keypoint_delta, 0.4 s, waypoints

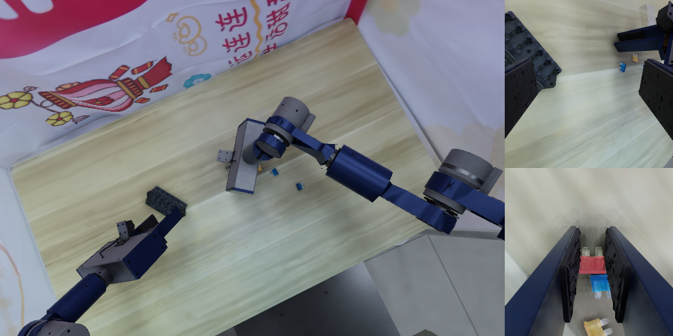R -42 853 144, -26 96 6, 18 -1 98, 16. L -185 743 6, 40 72 57, 79 -59 19, 72. Camera 868, 1 99 16, 100 -1 0

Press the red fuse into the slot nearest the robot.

R499480498500500504501501495 L499497502497503499504498501
